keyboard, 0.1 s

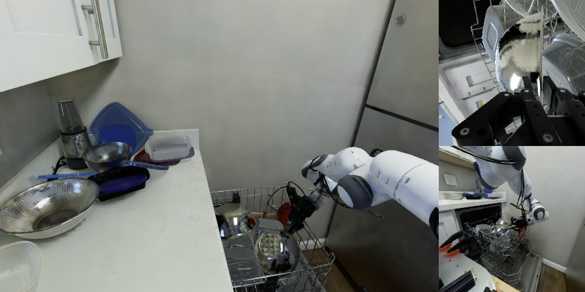R 311 748 755, -71 34 -61, 38 92 7, 21. Camera 531, 1 42 91, 100 -1 0

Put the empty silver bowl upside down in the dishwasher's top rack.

> d3 r2 w2 i1 l2 x1
